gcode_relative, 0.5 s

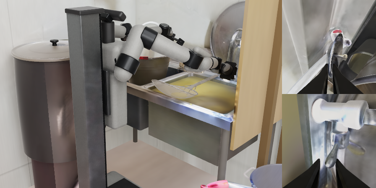R 694 -248 335, 81 5 -58, 58 3 81, 23. L 707 267 416, 44 40 -80, -82 -17 -54, 7. Camera -1024 -1238 954, 66 67 -36, 71 -70 0

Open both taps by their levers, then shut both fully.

T1 G91 G1 X-0.1 Y-1.4 Z0.0 A0.0 B0.0 C0.0 S22.9
T2 G91 G1 X-1.5 Y-0.8 Z-3.8 A0.0 B-0.2 C0.0 S0.0
